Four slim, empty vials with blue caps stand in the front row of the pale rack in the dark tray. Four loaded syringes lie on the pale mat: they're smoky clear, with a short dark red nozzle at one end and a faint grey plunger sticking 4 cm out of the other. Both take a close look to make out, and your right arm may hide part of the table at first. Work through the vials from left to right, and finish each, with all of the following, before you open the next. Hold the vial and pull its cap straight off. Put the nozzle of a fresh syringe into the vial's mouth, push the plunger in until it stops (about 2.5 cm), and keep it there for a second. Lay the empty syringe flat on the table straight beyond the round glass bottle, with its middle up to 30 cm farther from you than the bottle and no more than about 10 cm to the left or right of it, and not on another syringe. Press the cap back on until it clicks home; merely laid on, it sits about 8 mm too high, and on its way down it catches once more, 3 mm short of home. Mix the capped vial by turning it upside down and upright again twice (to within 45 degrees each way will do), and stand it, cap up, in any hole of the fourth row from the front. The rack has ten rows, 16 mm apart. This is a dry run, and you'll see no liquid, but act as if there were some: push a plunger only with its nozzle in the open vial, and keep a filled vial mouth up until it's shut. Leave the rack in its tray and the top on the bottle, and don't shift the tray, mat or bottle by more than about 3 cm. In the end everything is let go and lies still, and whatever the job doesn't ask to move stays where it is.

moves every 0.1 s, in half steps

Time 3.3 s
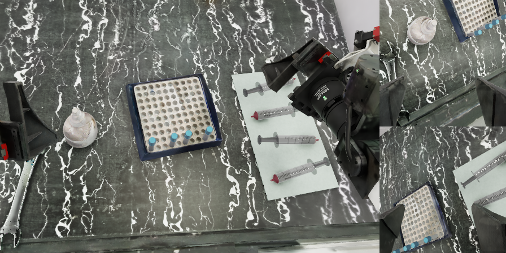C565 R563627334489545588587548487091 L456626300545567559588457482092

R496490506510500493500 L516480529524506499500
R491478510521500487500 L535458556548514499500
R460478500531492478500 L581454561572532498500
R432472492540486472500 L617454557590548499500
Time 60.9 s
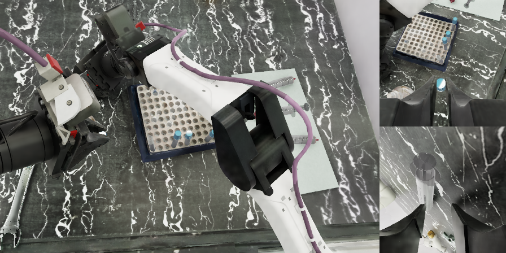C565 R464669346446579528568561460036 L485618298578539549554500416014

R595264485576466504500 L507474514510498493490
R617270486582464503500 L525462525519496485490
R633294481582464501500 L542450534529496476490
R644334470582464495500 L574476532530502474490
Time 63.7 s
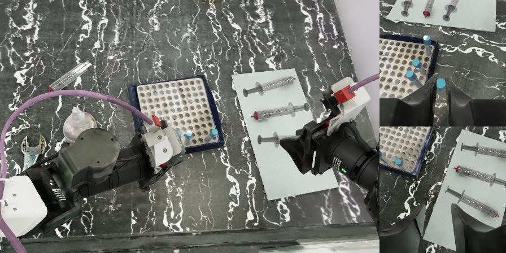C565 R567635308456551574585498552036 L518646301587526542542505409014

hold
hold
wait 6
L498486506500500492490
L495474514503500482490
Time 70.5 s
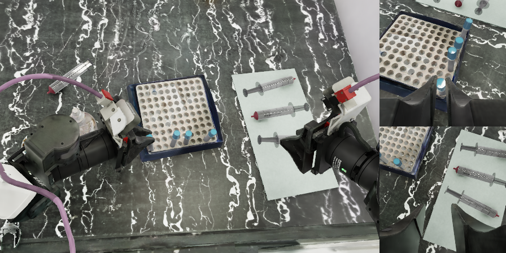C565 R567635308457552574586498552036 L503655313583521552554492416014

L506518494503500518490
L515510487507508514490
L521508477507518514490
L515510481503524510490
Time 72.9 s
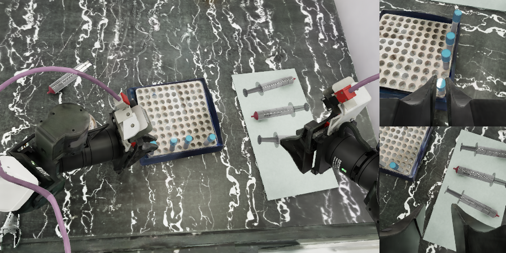C565 R567635308457552574586498552036 L506656310588529539541497409014

L394710386422496564490
L394710386422496564490
L394710386422496564490
L394710386422496564490
L394710386422496564490
L394710386422496564490
L394710386422496564490
L415680409437496551490
L436652432452498539490
L454614455464498528490
L471578476479500517490
L481546489487500509490
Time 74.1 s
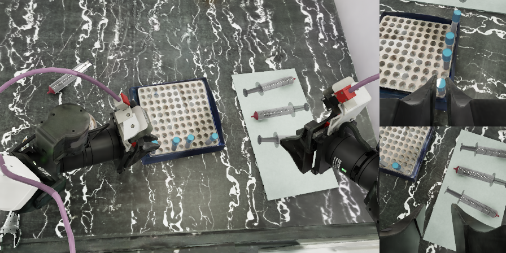C565 R567635308457552574586498552036 L507656311588527538540498408014

L490524497496500504490
L494504504500500500490
L497484510506500496490
L497470510508500494490
L497454512513500491490
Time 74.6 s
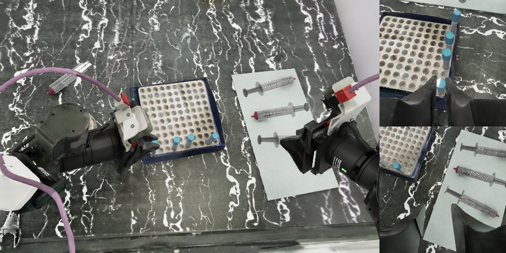C565 R567635308457552574586498552036 L506656310588527538540498408014

L499432512519500487490
L501408516525500481490
L501406518527498479490
L503414518527498479490
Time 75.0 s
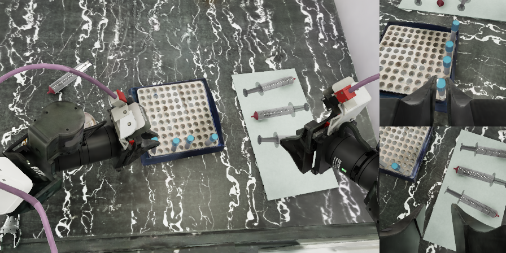C565 R567635308457552574586498552036 L506650310589524539540500408014

L501436516521500485490
L501450516519500487490
L501452516519500487490
L501450516519500487490
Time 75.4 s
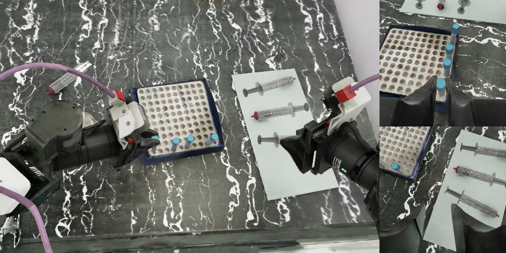C565 R567635308457552574586498552036 L506649310589523539540500408014

L501450516519500487490
L501450516519498487490
L503452516519500487490
L503458512517500489490
L503468510515500491490
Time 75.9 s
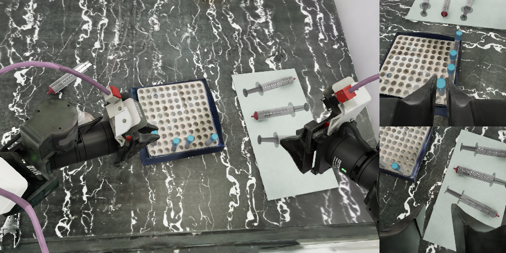C565 R567635308457552574586498552036 L506645312589519541541503409014

L506476506510502493490
L504484502506502494490
L502492500
hold
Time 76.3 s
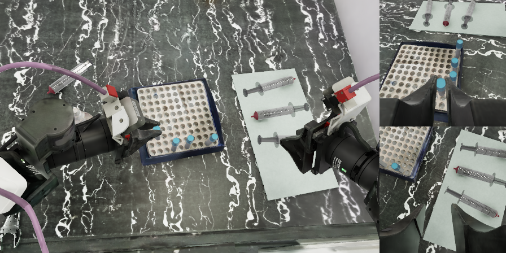C565 R567635308457552574586498552036 L507642312590514541540506409014

L500504500
L500506500
L500506500
L500506500
L500506500
L500506500
L500506500
L500506500
L500506500
L500506500
L500506500
L500504500
L498500492494502500490
L497494482490504499490
L495490452462512500490
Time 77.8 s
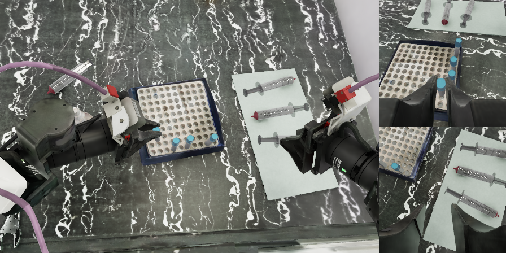C565 R567635308457552574586498552036 L506643311590516540540504408014

L492484423436522498490
L490438431400524490490
L491402451375524485490
L498388464350520488490
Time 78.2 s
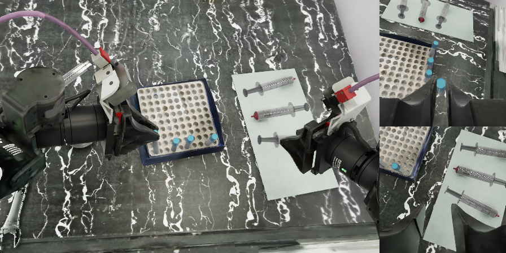C565 R567635308457552574586498552036 L505631308594521525531468411014

L501394452332520493490
L510424422316522504490
L517448409305524513490
L519460405302520523490
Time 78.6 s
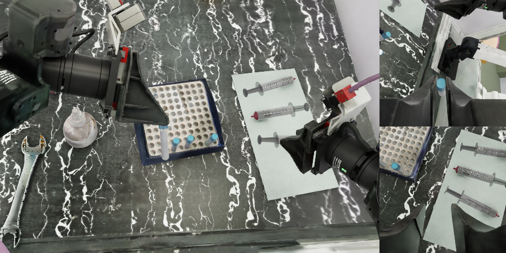C565 R567635308457552574586498552036 L508616304596528499524414455014

L521454407306518527490
L523444411312516532490
L527436413316516536490
L532432422320518538490
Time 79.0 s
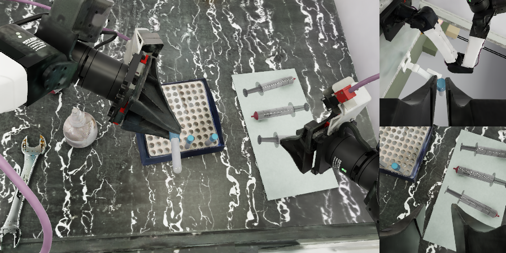C565 R567635308457552574586498552036 L512610295591527470536412531014

L536430432325518542490
L532440434343520541490
L530448432364522540490
L514464437409522523490
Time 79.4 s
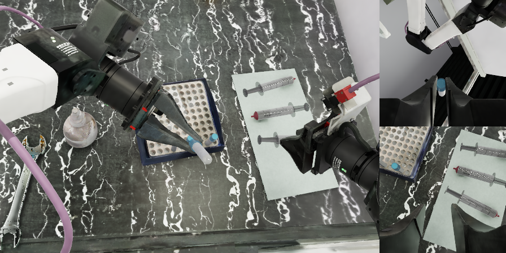C565 R567635308457552574586498552036 L518604286585516450552457574014

L501480442447520509490
L485498449505520478490
L477498453549520453490
L473502450592524425490
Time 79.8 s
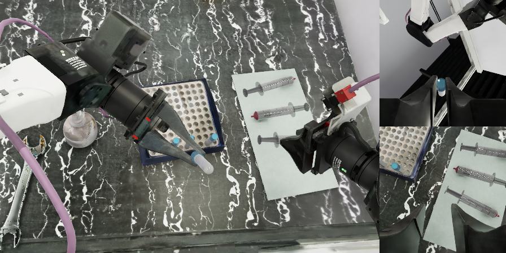C565 R567635308457552574586498552036 L518605282583512445554454571014

L469514448617526408490
L473524452634526399490
L476532459640526394490
L482536469644526392490
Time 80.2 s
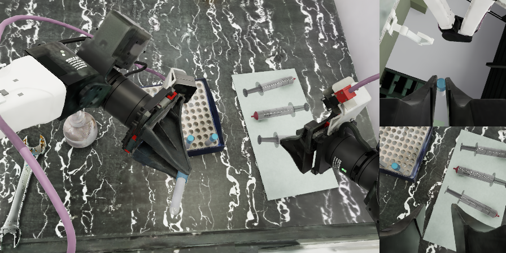C565 R567635308457552574586498552036 L515610280582512445528407521014

L487540475648528390490
L495538486650528388490
L500536492653528386490
L508526498644526392490
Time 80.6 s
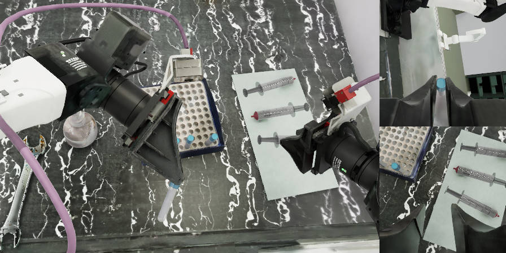C565 R567635308457552574586498552036 L515617281583513445485411456014

L512518503636526399490
L508506494594520427490
L501496484555516455490
L494482470492510498490
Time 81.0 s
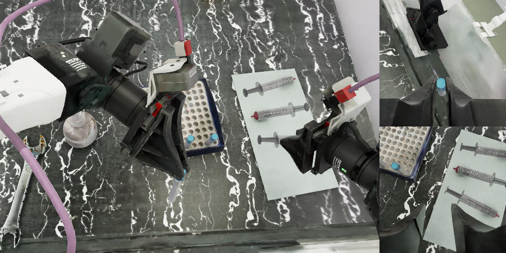C565 R567635308457552574586498552036 L517620285583513446460448425014

L486470457448504527490
L483456451403498559490
L483444449371494581490
L487434453353492594490
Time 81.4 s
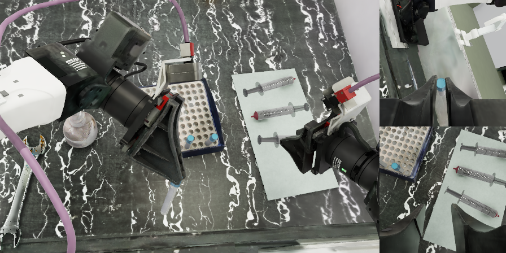C565 R567635308457552574586498552036 L515618282583513445480417449014

L490426459342490599490
L498424470338490603490
L505424480336488603490
L511428491336488605490
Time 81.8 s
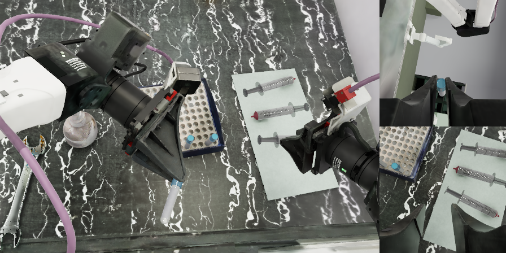C565 R567635308457552574586498552036 L515611280582512445524404514014

L516432499334488605490
L518444505342490599490
L518452507353492594490
L512470499386494572490
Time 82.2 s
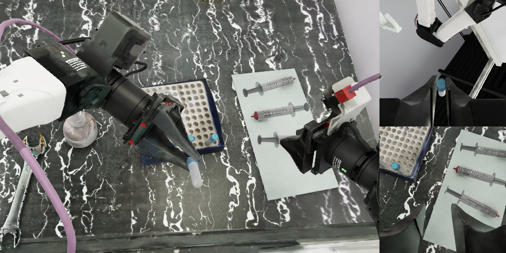C565 R567635308457552574586498552036 L517605282583511445553450569014

L505484488419498552490
L506496494479500519490
L508506502528502494490
L524516537582500472490
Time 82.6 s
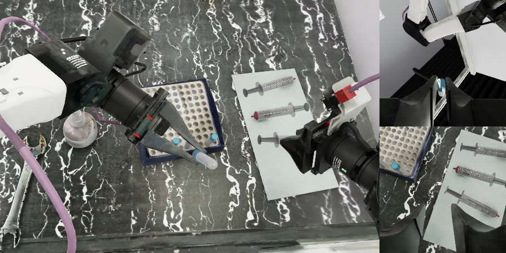C565 R567635308457552574586498552036 L519604284583513446555462575014

L538528570618498459490
L547540593645500454490
L546546609661498453490
L545542621673498454490
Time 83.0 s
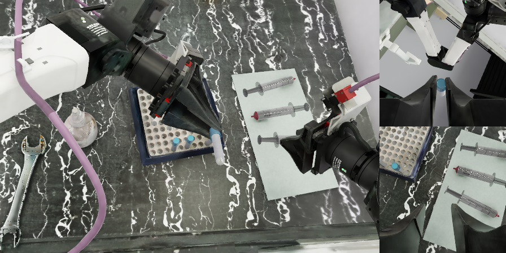C565 R567635308457552574586498552036 L526609298588526460541415534014

L547536625681500456490
L549530629684500462490
L551522635688498466490
L554504645690494472490
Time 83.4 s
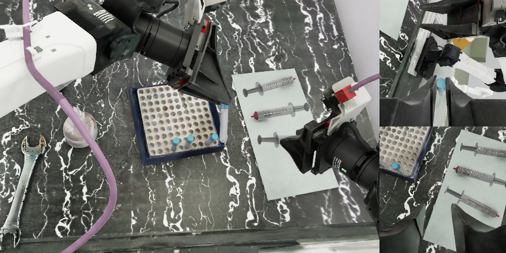C565 R567635308457552574586498552036 L533614316594533486525412459014

L558484651694490475490
L551492619691486481490
L541504584689482484490
L527572522646488496490
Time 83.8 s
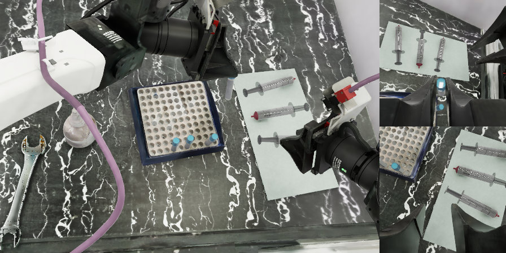C565 R567635308457552574586498552036 L538621331595526515524468408014

L513608483608494504490
L503594486572498502490
L498574500546498499490
L501548514530498496490
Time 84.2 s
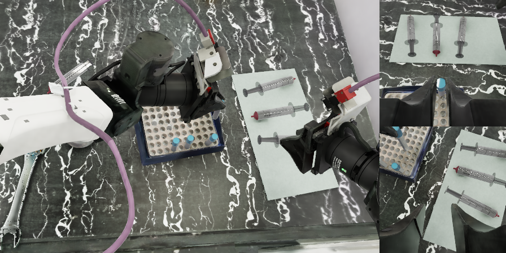C565 R567635308457552574586498552036 L537640328594526522524497403014

L501552512518498499490
L498544508510498501490
L498532506508498500490
L498516504506498498490
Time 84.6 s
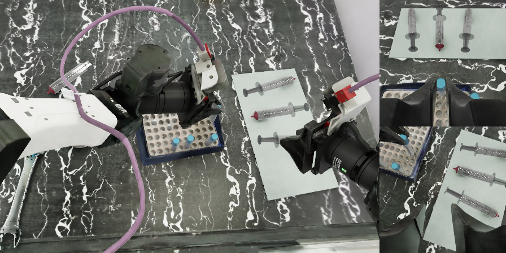C565 R567635308457552574586498552036 L537647328594526523524500403014

L498508504506498498490
L498506502
L496506502
L496508502
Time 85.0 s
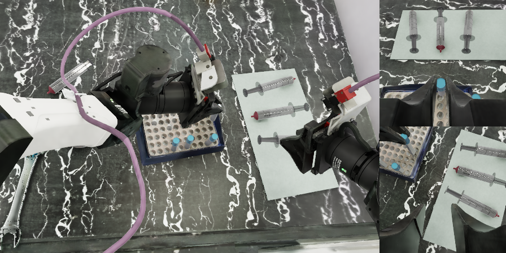C565 R567635308457552574586498552036 L537647329594524524524501403014

L496510500
L496508500
L498504502
hold
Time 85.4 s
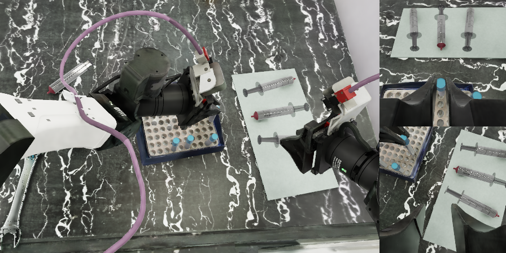C565 R567635308457552574586498552036 L537648329594525525525502403014

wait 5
L498500502
L498502502
hold
L498512500
L500520500498500502490
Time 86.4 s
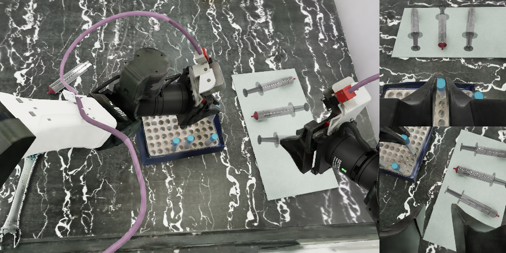C565 R567635308457552574586498552036 L537649329594524525525502403014

L500526500
L498530500496500504490
L498528500496500504490
L500526500
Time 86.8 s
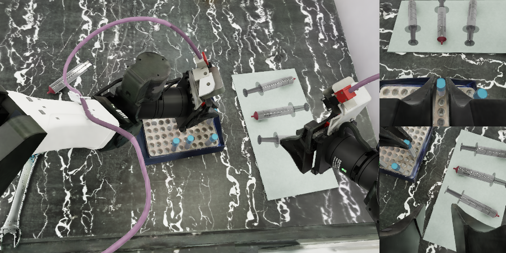C565 R567635308457552574586498552036 L537653329593527525525501403014

L500520500496500502490
L500514500
L500504500
hold
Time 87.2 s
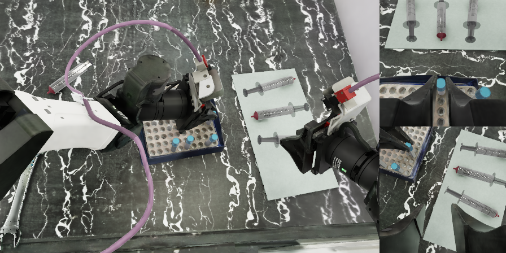C565 R567635308457552574586498552036 L537655329593528524525500403014

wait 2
R508496506502506498500 L500500498498500500517
R515494513504512496500 L500500498498500500517
R517490525508522492500 L500500498498500500515
R516484535515530491500
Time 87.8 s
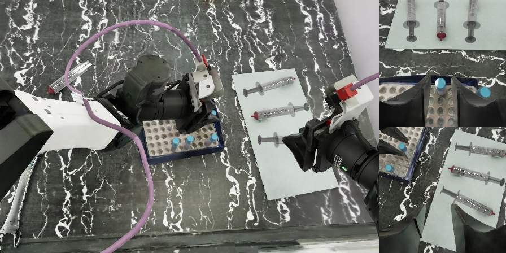C565 R569635310461551577588495548036 L537655329593528524525500403029

R484480539523532491500 L500498500
R454480539530532494500 L500496500
R420478534536530502500 L500480500502500498500
R406474533543534510500 L500464500504500494500
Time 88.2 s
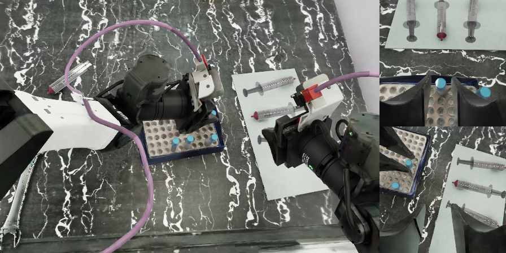C565 R556635312466544583589487544036 L537655329593528524525500403029

R400466525549536527487 L500436498511500491500
R399456520552538541487 L500408498515502487500
R403458509549540557490 L489392487517502487500
R404452501548538571500 L477384479517504487500
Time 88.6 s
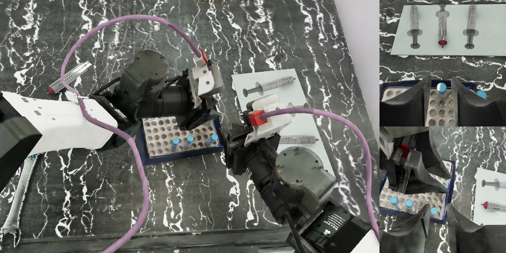C565 R535637311466526590592489538024 L536648329594524525525503403029

R413480485536534570500 L443412451510504493500
R421506476526528566500 L416446431502506500500
R444546471514524543500 L392478418500504504508
R460570470507518526500 L388486418502504504508
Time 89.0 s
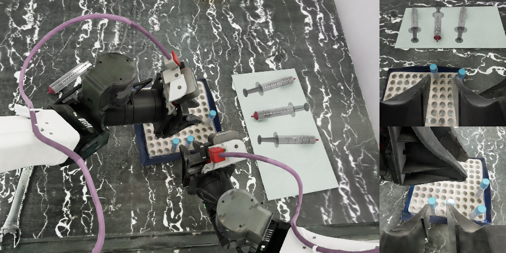C565 R520650305467516593594499533024 L523641320594523526526503404034

R483562479501516514500 L408514431502504504506
R497548488502514506500 L429534444500504506500
R506518498502512508500 L462556462496504508500
R508512500502510506500 L481564473494506508500
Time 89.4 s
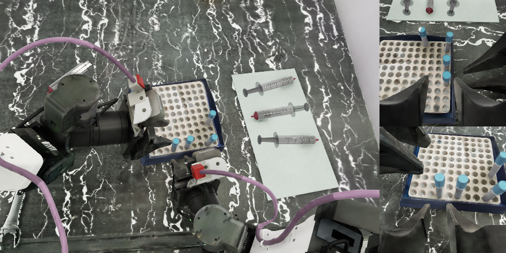C565 R519661302470519594595498531024 L511648312592528526527500404037

R508504500502508504500 L497536486498506504500
R506502498502508504500 L500518492
R506498498502506504500 L500502492
R506496498502506504500 L500494494506504498500
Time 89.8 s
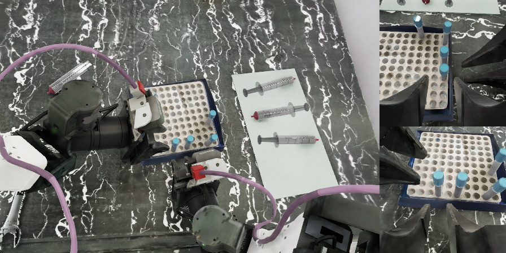C565 R519662302471518594596498530024 L511652311592530525527498404037

R506496498502506502500 L500496494506504498500
R506498498502506502500 L500496492504504498500
R504498498 L500496494
R504500498 L502496496
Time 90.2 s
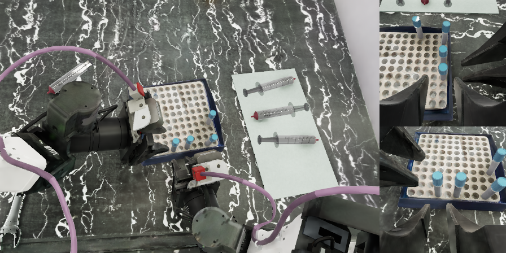C565 R519661302473517595596499528024 L511652311592530524525499403037

L502494496
L500496498
hold
hold
